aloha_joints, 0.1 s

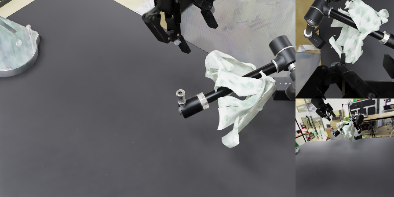R joints 50 33 -40 -99 -13 129 -62, 686 77 257, 22 -49 -85, -96 3 -26, 63. Camera 215 -268 772, 45 46 -77, 71 -70 0
[0.865, 0.568, -0.702, -1.724, -0.235, 2.246, -1.078, 0.74]

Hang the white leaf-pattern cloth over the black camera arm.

[0.870, 0.577, -0.712, -1.723, -0.260, 2.256, -1.069, 0.74]
